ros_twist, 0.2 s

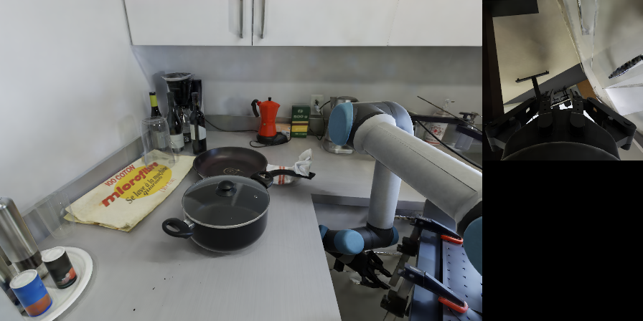R 211 -246 151, -83 -28 -48, 11 -93 35, 37. Camera 276 529 921, 55 -70 -45, -79 -62 0

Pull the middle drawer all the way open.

twist: {linear: {x: 0.011, y: -0.039, z: -0.038}, angular: {x: -0.21, y: -0.04, z: 0.13}}
gripper: {position: 0.037}
